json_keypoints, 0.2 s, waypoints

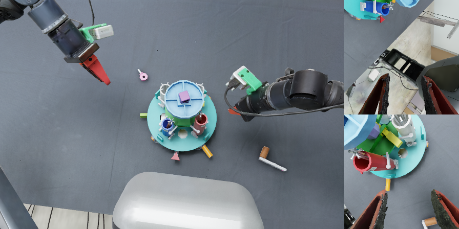R 412 -127 244, 11 41 -90, 70 -68 -23, 43. L 404 209 364, -48 -58 -66, -29 -60 74, 31. Camera 159 23 1027, 26 3 -96, 10 -99 0
{"right": {"points": [398.9, -176.5, 352.9, 389.4, -105.4, 251.6, 433.9, -148.3, 237.2]}, "left": {"points": [461.4, 278.7, 442.9, 396.7, 193.5, 382.7, 411.7, 224.6, 344.6]}}

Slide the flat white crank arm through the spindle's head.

{"right": {"points": [388.2, -228.8, 289.8, 376.3, -152.9, 192.2, 424.0, -193.1, 176.3]}, "left": {"points": [461.4, 278.7, 442.8, 396.6, 193.3, 382.9, 411.9, 224.9, 344.1]}}
